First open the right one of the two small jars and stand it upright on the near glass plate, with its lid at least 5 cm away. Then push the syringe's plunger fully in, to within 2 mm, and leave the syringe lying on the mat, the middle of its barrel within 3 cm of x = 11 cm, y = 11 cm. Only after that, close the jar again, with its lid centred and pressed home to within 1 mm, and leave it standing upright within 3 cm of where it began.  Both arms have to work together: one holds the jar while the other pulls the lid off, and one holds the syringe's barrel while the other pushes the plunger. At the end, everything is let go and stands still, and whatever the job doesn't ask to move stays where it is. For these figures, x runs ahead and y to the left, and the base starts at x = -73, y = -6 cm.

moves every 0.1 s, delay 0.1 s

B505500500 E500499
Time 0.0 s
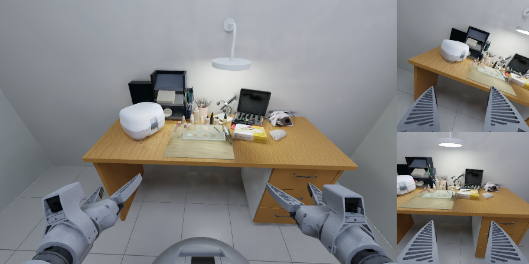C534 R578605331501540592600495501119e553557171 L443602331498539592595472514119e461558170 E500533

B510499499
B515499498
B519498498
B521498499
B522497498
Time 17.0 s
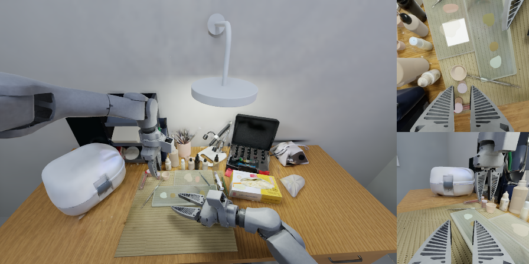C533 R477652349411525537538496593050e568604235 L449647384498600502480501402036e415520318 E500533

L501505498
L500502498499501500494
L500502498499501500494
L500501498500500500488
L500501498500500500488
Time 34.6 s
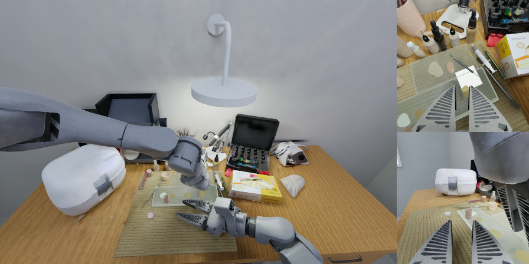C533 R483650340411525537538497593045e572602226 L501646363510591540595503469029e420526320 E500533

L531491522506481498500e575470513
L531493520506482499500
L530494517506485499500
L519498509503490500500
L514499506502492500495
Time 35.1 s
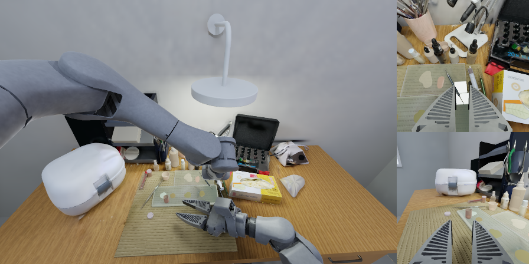C533 R483650340411525537538497593045e572602226 L515644373498587549600502500029e452516325 E500533

L512499506502491500495e532497494
L512500505502492500500
L512498505502494499500
L508501502501495499500
L506501501500495500500e519497494
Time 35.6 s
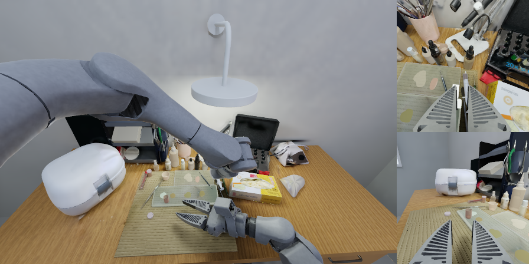C533 R483650340411525537538497593045e572602226 L520643377492586551599500515024e465516322 E500533

L505501500500496500500e518497494
L508497503502497500500
L506499502501496500500
L505501500500496500500
L503502498
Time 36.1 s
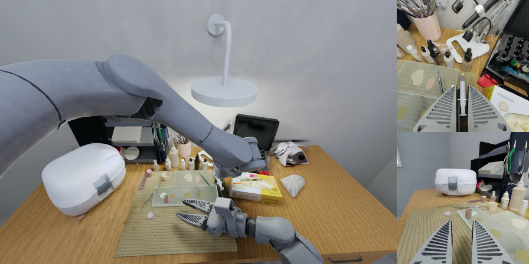C533 R483650340411525537538497593045e572602226 L523644378489585552598500521024e471516321 E500533

L500502497
L499501497
L499500497
L499500497
L499501497
L500500498
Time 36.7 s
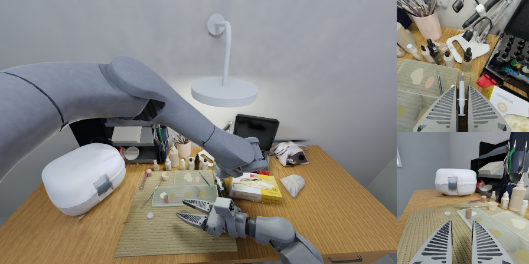C533 R483650340411525537538497593045e572602226 L523644378488585551597500522024e472517320 E500533

hold
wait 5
L500508504
L499516508
L498520510
L499520511
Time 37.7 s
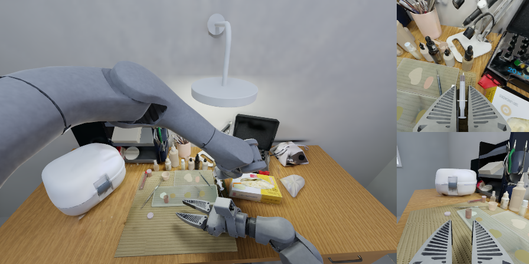C533 R483650340411525537538497593045e572602226 L522647379488585551597500523024e473520320 E500533

L500517510
L500515509
L500511507
L500507505
L500504503
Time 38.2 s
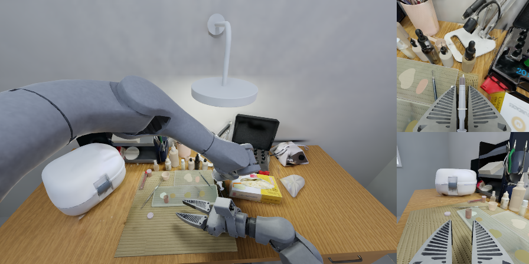C533 R483650340411525537538497593045e572602226 L522654383488585551597500523024e474525320 E500533

L500502502e497506501
L501501502500500500494e497505501
L498502501500499500494
L498501502500500500489
L499501502500500500491
